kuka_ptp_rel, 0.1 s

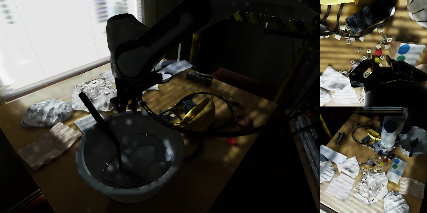R joints 5 51 -8 -81 8 132 19, 725 -13 52, 0 1 -100, 41 91 1, 48. Camera 466 484 534, 20 -74 -64, -96 -28 2

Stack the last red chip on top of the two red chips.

PTP_REL {A1 0.02, A2 -0.02, A3 0.01, A4 -0.07, A5 -0.01, A6 0.04, A7 0.02}
GRIP(48.1)
